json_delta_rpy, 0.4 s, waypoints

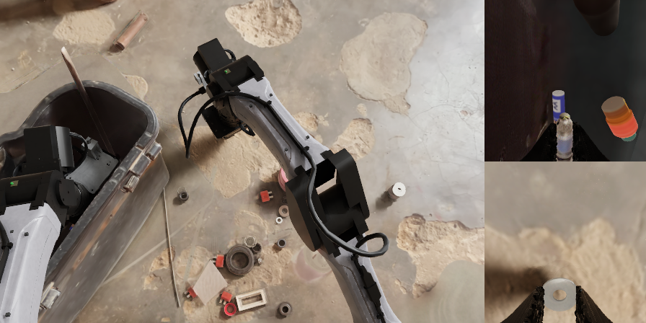R 489 -58 26, 11 4 -99, 33 -94 0, 24. L 365 236 105, 22 9 -97, -62 -76 -21, 13. Camera 130 -11 877, 31 -6 -95, -20 -98 0

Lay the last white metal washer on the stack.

{"right": {"position": {"x": 2.4, "y": 1.6, "z": 10.0}, "rotation": {"roll": 0.0, "pitch": -0.2, "yaw": -0.1}, "grip": 0.14}, "left": {"position": {"x": -4.7, "y": -3.1, "z": -22.0}, "rotation": {"roll": 0.5, "pitch": 2.1, "yaw": -0.7}, "grip": 0.00}}
